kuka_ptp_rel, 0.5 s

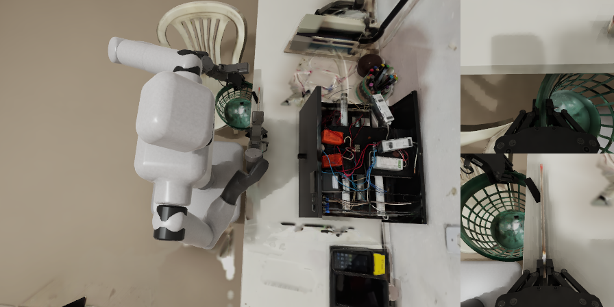R joints 16 11 -57 -111 -21 51 50, 251 171 27, 9 72 -69, 99 0 12, 4. L joints 69 20 -25 -119 -25 8 -8, 196 409 -70, 73 6 -68, 0 -100 -8, 10. Camera 160 -211 1193, -1 22 -98, 100 6 0

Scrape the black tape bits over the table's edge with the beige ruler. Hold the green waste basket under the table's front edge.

R: PTP_REL {A1 -3.80, A2 1.17, A3 -3.29, A4 -4.99, A5 -2.42, A6 3.26, A7 -2.44}
R: GRIP(0.0)
L: GRIP(0.0)
